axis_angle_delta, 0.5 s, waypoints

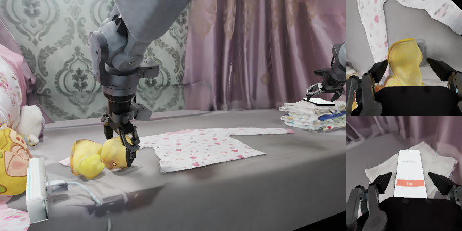R 458 -240 101, 66 -41 -63, -53 -85 0, 94. L 389 616 35, 38 -4 -92, -90 -25 -36, 98. Camera -248 770 263, 88 -43 -20, -44 -90 -1

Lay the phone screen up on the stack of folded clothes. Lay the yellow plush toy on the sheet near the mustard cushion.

right position: -2.1 0.8 5.4; rotation: -0.41 -0.74 0.53 2.7; gripper: 9.4
left position: -3.7 -1.0 7.5; rotation: 0.69 0.13 -0.71 0.5; gripper: 9.8
